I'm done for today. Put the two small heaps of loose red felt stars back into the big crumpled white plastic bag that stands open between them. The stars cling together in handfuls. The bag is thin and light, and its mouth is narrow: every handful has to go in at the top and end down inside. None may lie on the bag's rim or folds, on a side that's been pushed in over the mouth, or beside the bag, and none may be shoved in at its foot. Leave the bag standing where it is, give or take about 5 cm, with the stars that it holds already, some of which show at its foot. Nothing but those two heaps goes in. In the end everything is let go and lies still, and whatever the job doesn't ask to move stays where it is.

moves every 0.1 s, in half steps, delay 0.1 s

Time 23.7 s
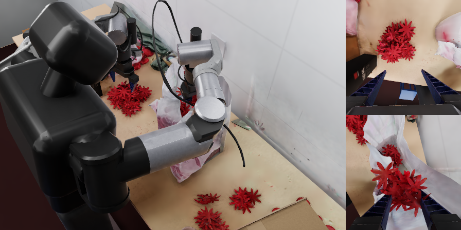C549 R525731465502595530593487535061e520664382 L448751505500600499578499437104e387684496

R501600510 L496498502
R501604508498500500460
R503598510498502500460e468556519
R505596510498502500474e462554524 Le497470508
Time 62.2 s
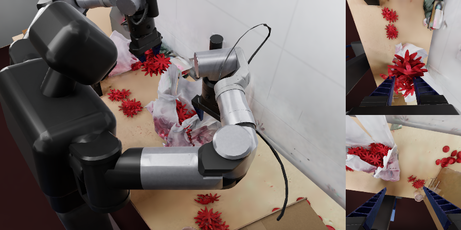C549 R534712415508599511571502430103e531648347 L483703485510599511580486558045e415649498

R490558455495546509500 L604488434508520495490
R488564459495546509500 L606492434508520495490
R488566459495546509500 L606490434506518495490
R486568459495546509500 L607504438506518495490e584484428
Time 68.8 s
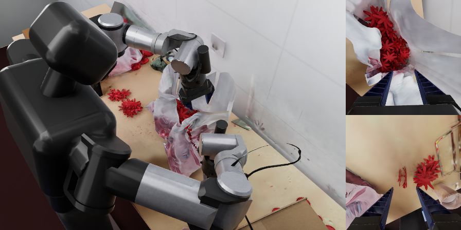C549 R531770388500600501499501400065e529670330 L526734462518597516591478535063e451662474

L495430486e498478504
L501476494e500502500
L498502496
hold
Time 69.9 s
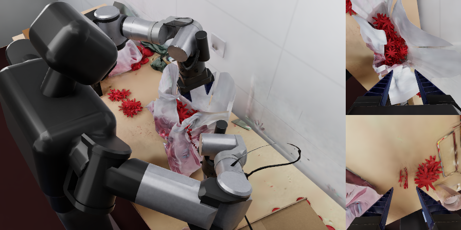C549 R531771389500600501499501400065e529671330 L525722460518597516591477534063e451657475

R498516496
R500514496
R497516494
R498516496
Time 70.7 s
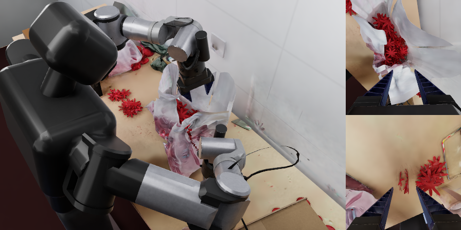C549 R531776389500600501499501400065e528673332 L525722460518597516591477534063e451657475

R497514494
R498514496
R498514496
R498514496
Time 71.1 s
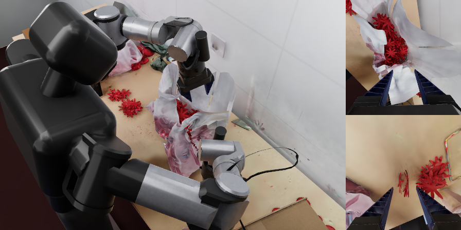C549 R531778389500600501499501400065e528675332 L525722460518597516591477534063e451657475

R497516494
R498516496
R499516494
R500514496
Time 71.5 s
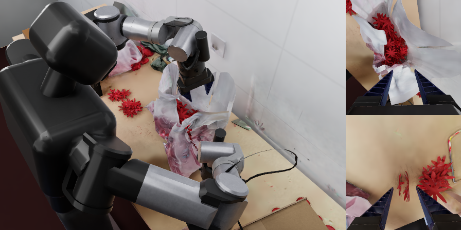C549 R531781389500600501499501400065e528676333 L525722460518597516591477534063e451657475

R499514494
R498510496498500500460
R497506494498500500460
R498502496498500500460
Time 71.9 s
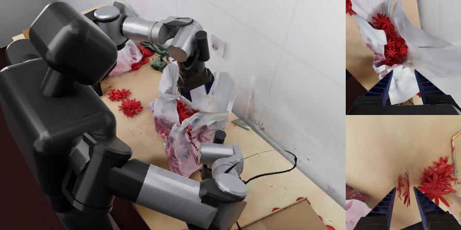C549 R531783389500600501499501400041e527677333 L525722460518597516591477534063e451657475

R500500496500500500469
R500500496500500500480
R500502496500500500487
R500502496498500500488
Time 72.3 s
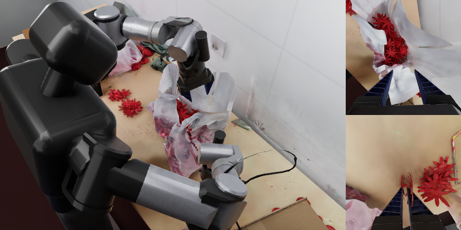C549 R531783388500600501499501400014e527677333 L525722460518597516591477534063e451657475

R500500498498500502488
R500500498
hold
hold
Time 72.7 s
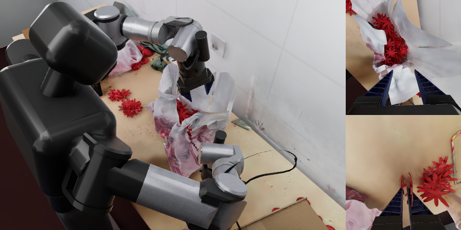C549 R531783388500600500499500400013e527677333 L525722460518597516591477534063e451657475

hold
R498478500
R498456500
R503442506
R503440506
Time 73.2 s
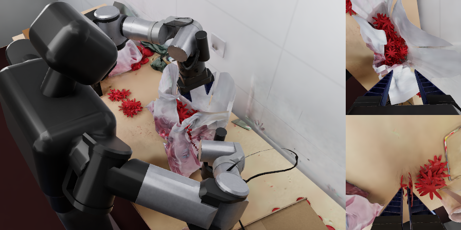C549 R530778387499600499499499400013e528675332 L525722460518597516591477534063e451657475

R503464506
R503486506
hold
hold
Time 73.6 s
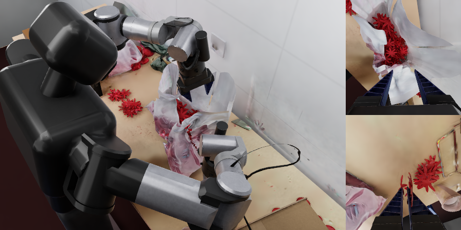C549 R531772388499600500499500400013e529670331 L525722460518597516591477534063e450657476

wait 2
R500460502 L492452499
R502420502 L484406495
R505402508 L454418520500514500540
R503404508 L420460544499528506540
R504410518504490496490 L401490563499528508526
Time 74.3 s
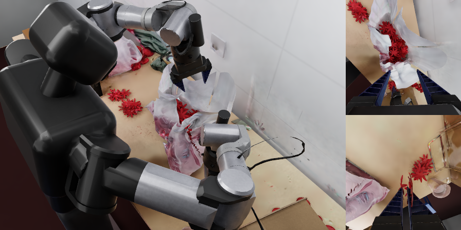C549 R530757388499600499499499400013e529663329 L517709464518597514594479528087e445651480

R506414526504482496490 L403498555497528506507
R505420532504468496490e503482512 L399504559497528508500e405482559
R511422537505456491490e503486516 L399502559499528508500e402476549
R506428546507452493490 L399504563499528508500
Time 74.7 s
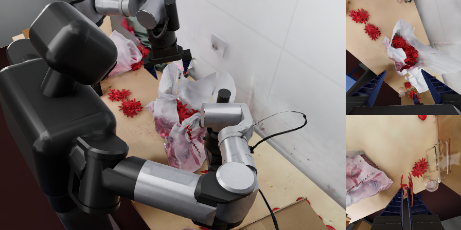C549 R532739392502600501517501401013e530657330 L496708476515598509598484508102e427649494

R506428548505454493490 L399506558497528508500
R508428547505456493490 L407530555497528508500
R508428547507454493490 L414552550497532508500
R510428547505454493490 L431582536497530510500
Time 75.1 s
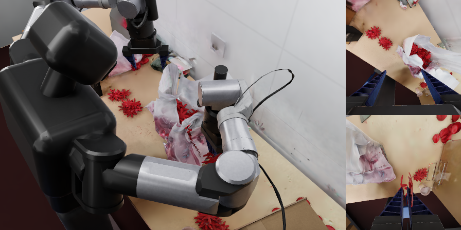C549 R533725401505600506550503413013e531653335 L477712489511599505598490485102e408649500

R508428547505454491490 L446600525497526510500
R507432552505456491490 L453612516497528510500
R505438552505454493490 L456612520497528510500
R499448558506454495490 L457614518497526510500
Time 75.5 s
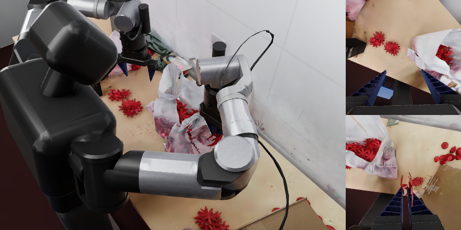C549 R535711410507599512577502436013e531648343 L466732495505600502593496464102e400655502

R496456563505456493490 L461616518497524508500
R488468569505454493490e492472549 L475618508497514506500
R487476574505454493490e491472551 L486620503
R485486578505456493490 L494572499
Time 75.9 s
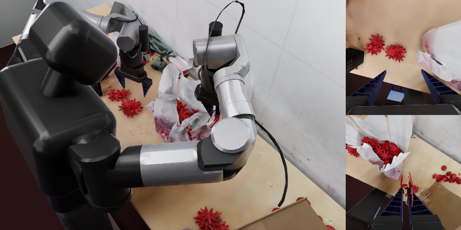C549 R533703424506598518594500466013e530645352 L460755498501600500587499451102e399664501

R481492580505456493490 L494522499e496520496
R481494582503456492490 Le494510499
R481494582503454494490
R481496580505454493490
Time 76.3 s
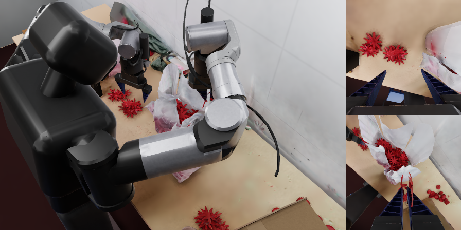C549 R529701440504597523600496500013e527643365 L459761498500600500588500452103e400669501

R485500576505456493490
R484514568503458494490
R488528561503462494490
R492556547502480496490
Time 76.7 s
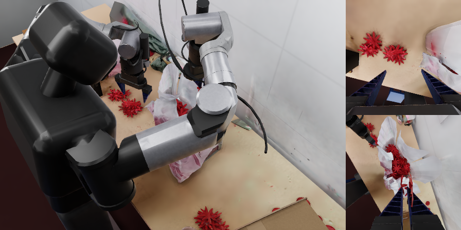C549 R525702455501596527594491532013e523645376 L459761498500600499587500451103e400669501

R496578539
R498596524
R499596516
R501598510
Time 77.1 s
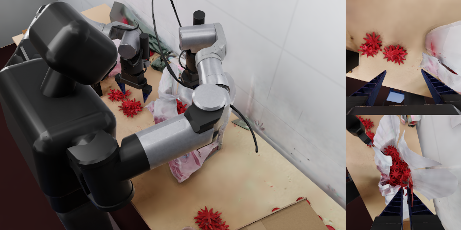C549 R524717462500596528592489537013e521652382 L460761498500600499587500452103e400669501

R501598512
R501600512
R501598510
R501598510
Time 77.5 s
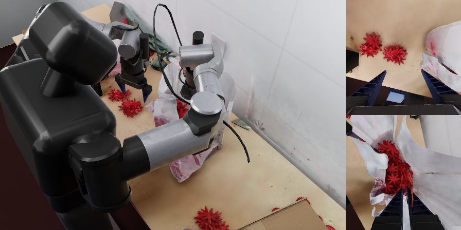C549 R524736465500596528592489537013e519662384 L460761498500600499587500452103e400669501

R501598512e475562516
R501598510e468562521
R497596512
R501556506
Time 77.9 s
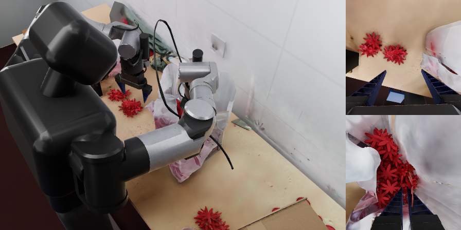C549 R524758469500596528592489537013e513673388 L460761498500600499587500452103e400669501

R502520498
R504502502
hold
hold
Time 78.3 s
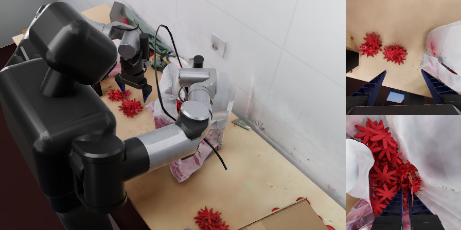C549 R525761468500596527592490537013e511676390 L460761498500600499587500452103e400669501

hold
R500504502 L496502504
R502508502 L495502507
R502512502 L495502509
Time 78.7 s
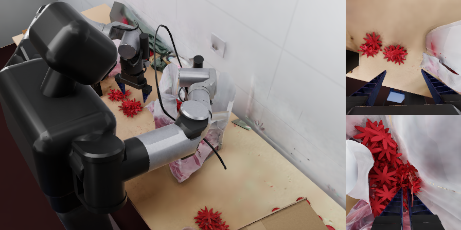C549 R525761469500596527592489537013e511676390 L459761498500600499587500451103e400669501

R502512500 L497502506
R502512500 L495502507
R502512500 L493502509
R502514500 L493502509
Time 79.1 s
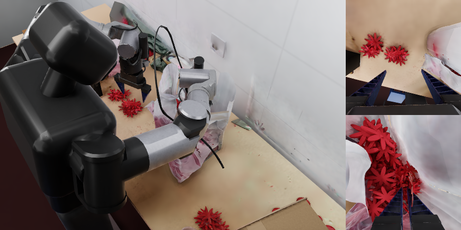C549 R525763469500596528592489537013e510677391 L458762499500600500587500451103e399669501

R502512498 L497502506
R504512498 L497502506
R504514498 L495502507
R502514498 L493502507
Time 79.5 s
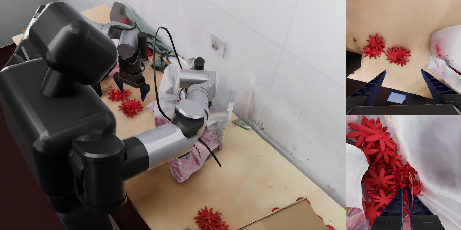C549 R525764470501596528592489537013e508678392 L457762501500600500587500451103e398669501

R502512498 L495502507
R500512500 L495502507
R502514500 L495502507
R500500500 L500500500
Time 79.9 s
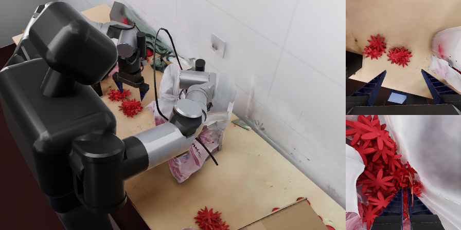C549 R525766470500596528592489537013e506678393 L456763502500600500587500451103e398669501

R500500500 L500500500
hold
hold
hold
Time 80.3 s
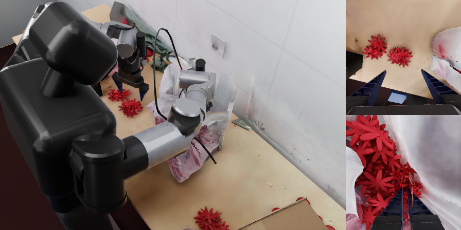C549 R526766471501596527592489537013e505678394 L456763502500600500587500451103e397669501

L495502509
L489504513
L487506515
L493504511
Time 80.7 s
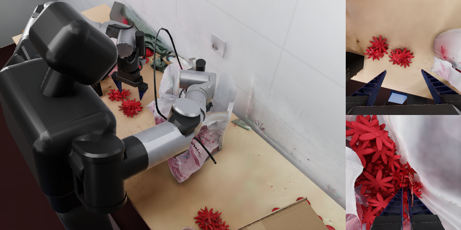C549 R526766471500596527592489537013e505678394 L455764504500600499587500451103e397669501

L493504511
L493502509
L493502509
L495502509
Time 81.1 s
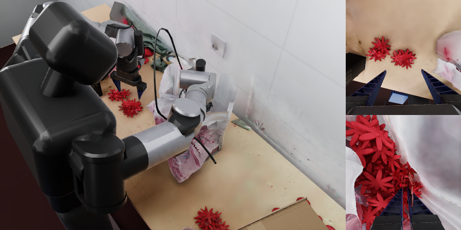C549 R526766471500596527592489537013e505678394 L453764506500600499587500451103e396669501

L495502509
L498502504
hold
hold
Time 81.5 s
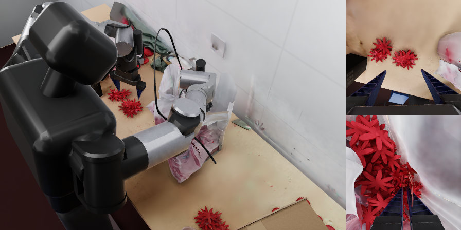C549 R526766471500596527592489537013e505678394 L453765507500600500587500451103e395669501

hold
R500500500500498500540 L500518496500520500500
R500500500500498500540 L499536494500540500500
R502500500500500500540 L495548492500544500500
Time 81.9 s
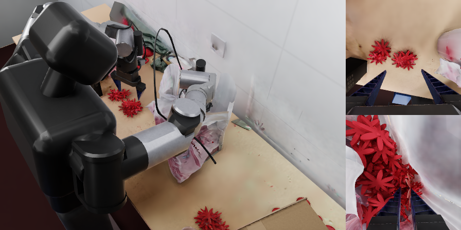C549 R525767470500596527592489537032e506678394 L453767506500600500582499442103e396670501

R500498502502500498521 L497548494500542500500
R500474498502500498508 L496552496500524500500
R497456492 L498554498
R501436490 L494534501
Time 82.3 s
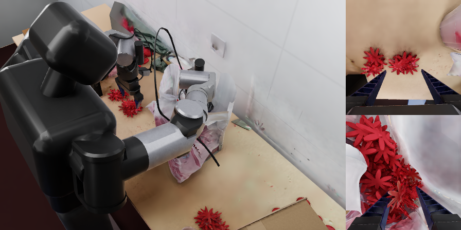C549 R525764470500596527592489537064e508677392 L453777505501600499566499425103e398675500

R497428490 L498512500
R499410490
R497398486
R497390486
